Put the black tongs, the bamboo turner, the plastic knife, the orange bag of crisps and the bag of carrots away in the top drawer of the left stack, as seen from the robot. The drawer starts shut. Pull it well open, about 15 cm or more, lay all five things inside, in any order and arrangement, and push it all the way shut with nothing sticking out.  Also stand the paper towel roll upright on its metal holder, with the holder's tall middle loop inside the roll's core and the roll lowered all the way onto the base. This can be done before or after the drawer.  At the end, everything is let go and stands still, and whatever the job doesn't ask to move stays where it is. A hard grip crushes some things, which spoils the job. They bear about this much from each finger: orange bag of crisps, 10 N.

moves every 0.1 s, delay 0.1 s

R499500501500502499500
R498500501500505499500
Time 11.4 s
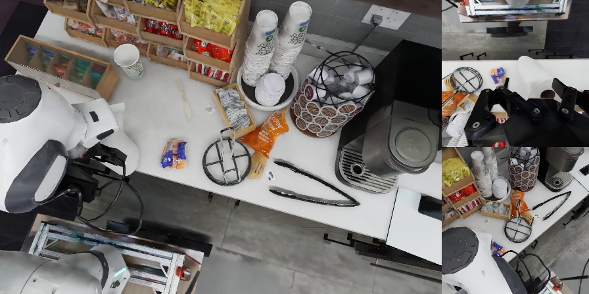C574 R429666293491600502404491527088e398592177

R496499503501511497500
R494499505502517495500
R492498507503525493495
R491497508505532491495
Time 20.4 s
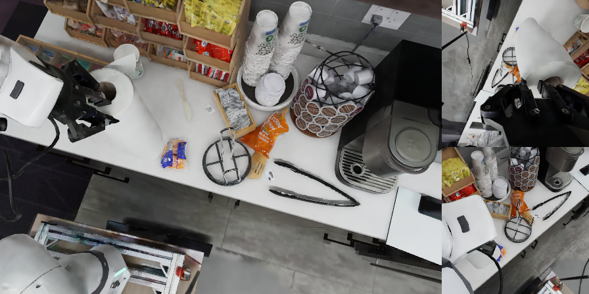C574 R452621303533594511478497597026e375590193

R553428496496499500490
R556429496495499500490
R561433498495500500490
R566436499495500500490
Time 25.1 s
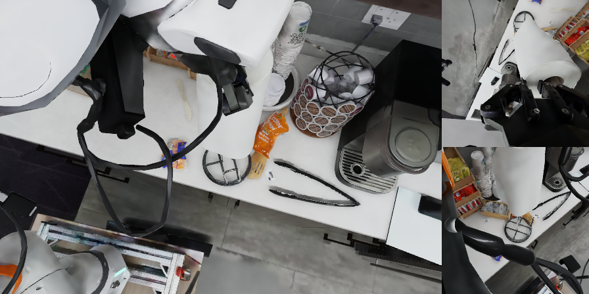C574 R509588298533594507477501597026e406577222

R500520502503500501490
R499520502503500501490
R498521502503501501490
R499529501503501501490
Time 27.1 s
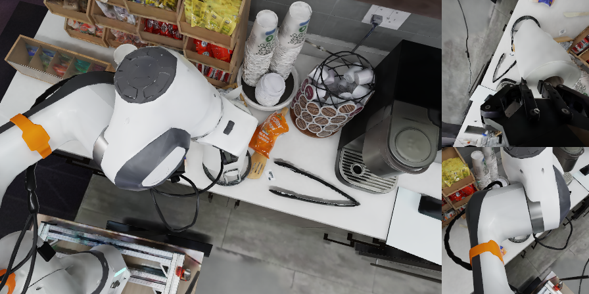C574 R508651299531595508476499597026e398578214

R502541499
R503532500
R504524501
R505515502
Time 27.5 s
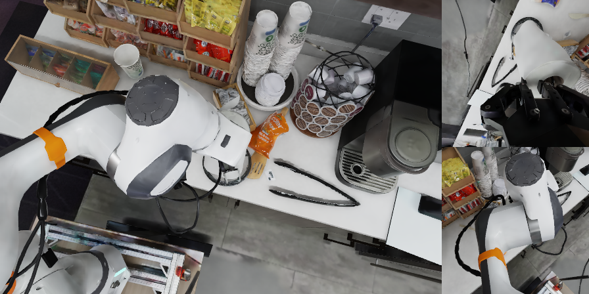C574 R508663298531595509476499597026e399578215

R505510502
R505505502
R505502501
R506500501
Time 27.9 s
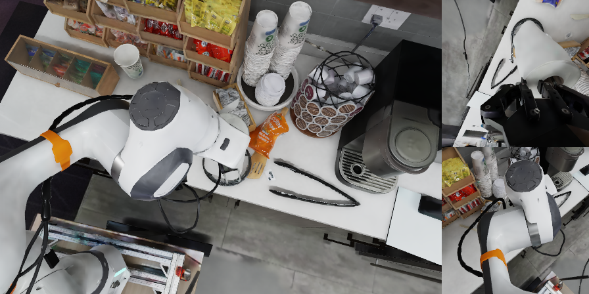C574 R507667298531595509476499597026e400578215

R506500501
R506500501
R506500502
R505500502
R504500502
R503500503
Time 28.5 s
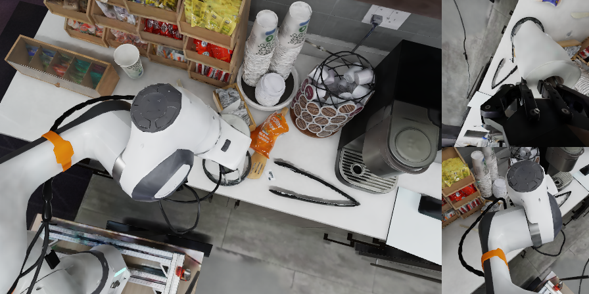C574 R508667298531595509477498597026e400578215

R502500503
R502500503
R501500503
R500500503
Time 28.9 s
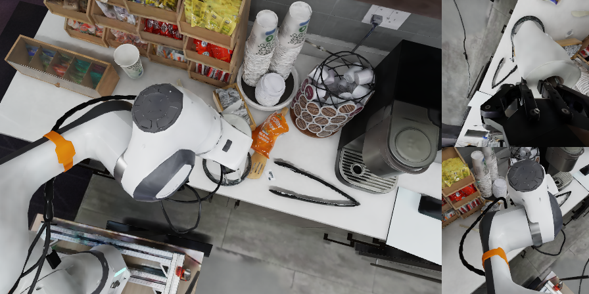C574 R509667298532594509477498597026e400578216

R499500502
R499501502
R498501501
R498501501
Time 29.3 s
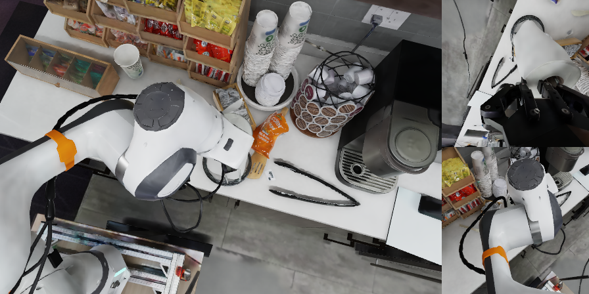C574 R509666299532594509477498597026e401577216

R498501500
R498501500
R498501500
R498501500
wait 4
R499501498500500500514
R499501496500500500509
R499501496500500500509
R499500496
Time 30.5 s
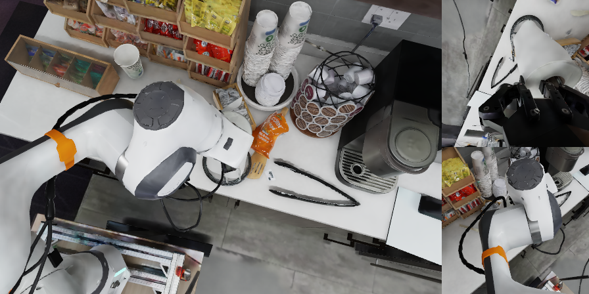C574 R509666299532594509477498597034e401577216

R498491496
R496482496
R494470496
R492458495
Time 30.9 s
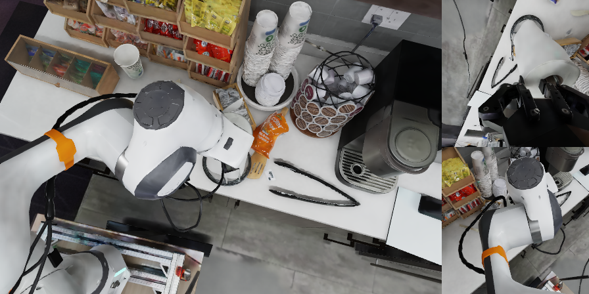C574 R509665299532594509477498597035e401578215

R477453490500497500500
R461452485500495501500
R437474487499486502500
R419495490498477503500
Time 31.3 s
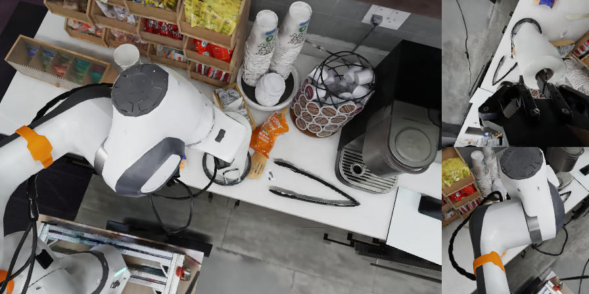C574 R504655298531595509475499597035e397579211

R409519494497469504500
R405535495496465504500
R407544497496462505500
R410547499496460505500
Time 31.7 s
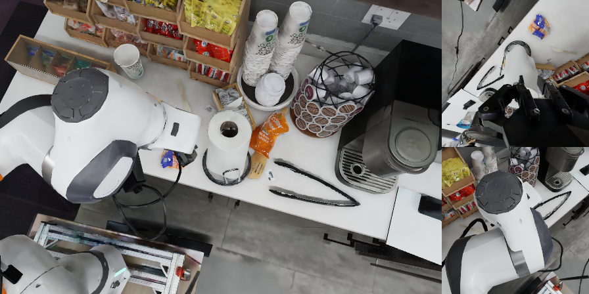C574 R480659300523596512449502586035e390583199

R414548501497459505500
R417548503498458505500
R419547505498459505500
R421547507498459504500
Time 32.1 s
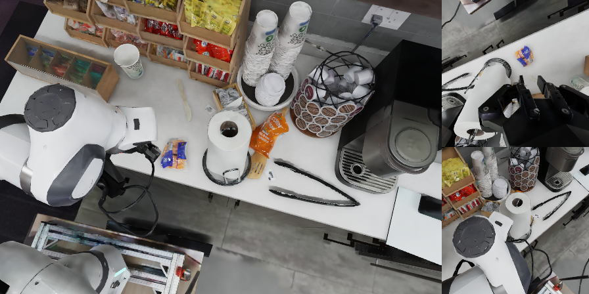C574 R453675302512599512419502559035e392586189

R422547509498460504500
R422547511497461504500
R423548514495463504500
R424550516494465504500
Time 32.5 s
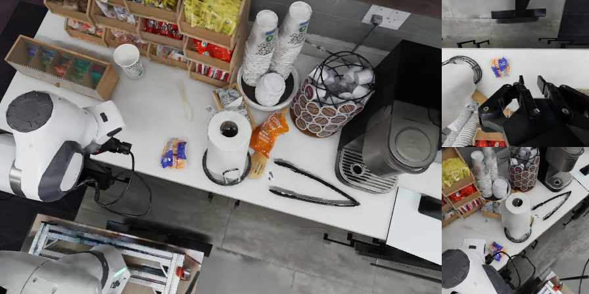C574 R428689304502600509403500523035e400585188

R425551518492468503500
R425552520490469502500
R425551522487472499500
R423549527485475498500
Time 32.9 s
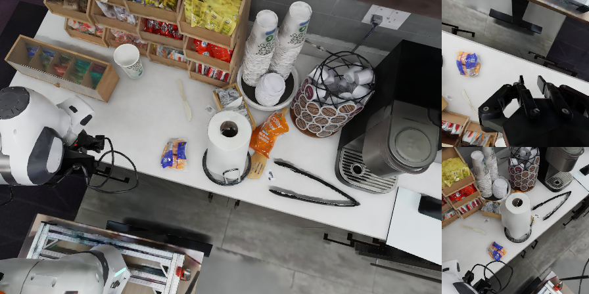C574 R405703307499600500400499490035e407580203

R421549526486477494505
R420551524489479492505
R420553516495480487505
R420553510501480484500
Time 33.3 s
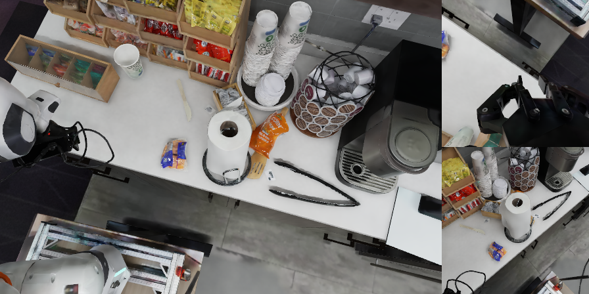C574 R381717311509599487406504466040e403578229

R420551501508479482500
R419549495513479481500
R420548490517478481500
R422547487520478480500
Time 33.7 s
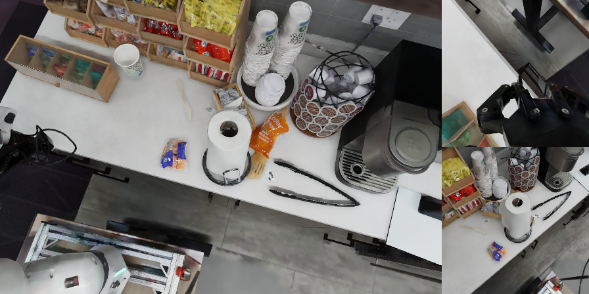C574 R358732309531595499420526446040e393583250

R430547489521478479500
R435546493522477478500
R446545503521475480500
R456546511520474481500
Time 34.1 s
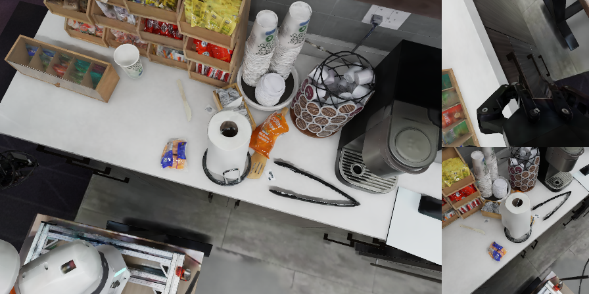C574 R337745302547583530444554437040e375595261

R473542521517475484500
R486538527515476486500
R499530531511481489500
R506523532508485492500
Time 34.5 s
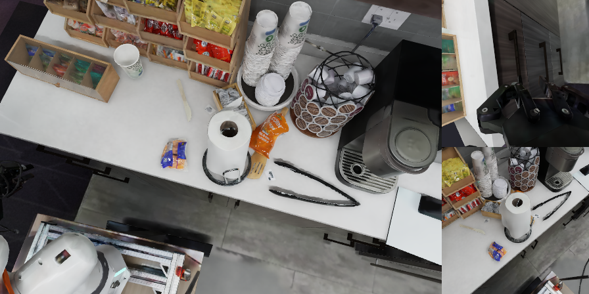C574 R329759304547568556472572436040e358609264

R509516529505491495500
R508510525503495497500
R505503518
R501499511
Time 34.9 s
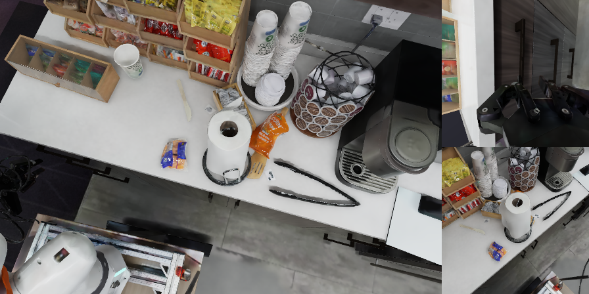C574 R332765311545562564483576438040e353616266

R499497506
R499496505
R499496504
R500496504
